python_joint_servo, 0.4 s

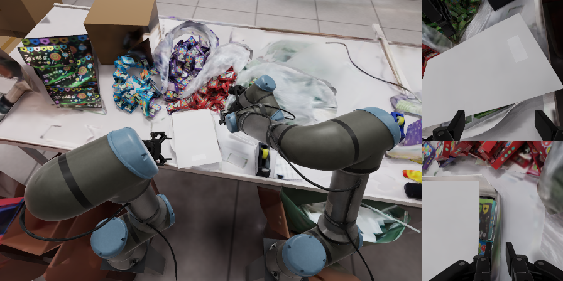R joints -63 -115 -104 -36 116 8, 579 -32 98, 2 49 -87, 37 -82 -45, 21. L joints -53 -89 -154 -28 40 134, 418 197 77, 44 -63 -64, -85 -7 -52, 87. Camera -130 -6 1026, 54 2 -84, 8 -100 3
right.servo_j([-1.103, -2.010, -1.822, -0.636, 2.026, 0.144])
right.gripper.move(0.021)
left.servo_j([-0.925, -1.551, -2.684, -0.483, 0.699, 2.342])
left.gripper.move(0.087)

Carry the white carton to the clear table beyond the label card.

right.servo_j([-1.100, -2.016, -1.823, -0.629, 2.025, 0.147])
right.gripper.move(0.022)
left.servo_j([-0.912, -1.541, -2.683, -0.502, 0.700, 2.352])
